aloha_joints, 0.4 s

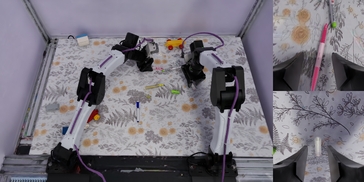R joints 5 125 93 -49 -2 -14, 416 -265 20, 17 6 -98, 34 -94 1, 38. L joints -26 155 135 -31 41 39, 528 -48 33, 16 -80 -58, -98 -18 -2, 51. Camera -180 -15 978, 50 4 -87, 2 -100 -3
[-0.450, 2.698, 2.356, -0.543, 0.718, 0.684, 0.60, 0.093, 2.181, 1.622, -0.853, -0.034, -0.245, 0.44]

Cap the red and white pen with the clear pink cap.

[-0.442, 2.716, 2.345, -0.533, 0.801, 0.722, 0.59, 0.089, 2.185, 1.622, -0.848, -0.048, -0.257, 0.45]
